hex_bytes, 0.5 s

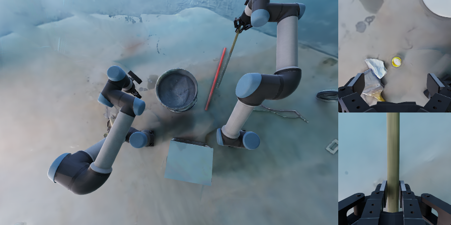R 420 842 704, 0 100 5, 94 2 -35, 16. L -315 817 252, -4 100 -5, 74 0 -68, 85. Camera 1118, -9 99 14, 100 9 0

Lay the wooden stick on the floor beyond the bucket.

A62A40D297E07E57C5FFF800800800800800800002
